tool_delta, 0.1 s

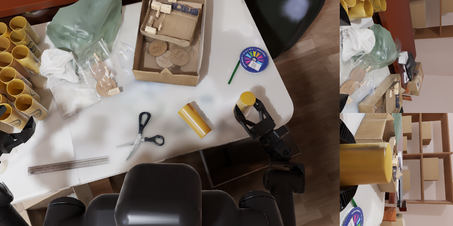R 269 1050 372, -52 0 85, 85 1 52, 57. L -469 886 293, 34 26 90, 93 2 -36, 94. Camera 1138, 0 95 30, 100 0 0

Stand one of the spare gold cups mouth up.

R508501500500500499495
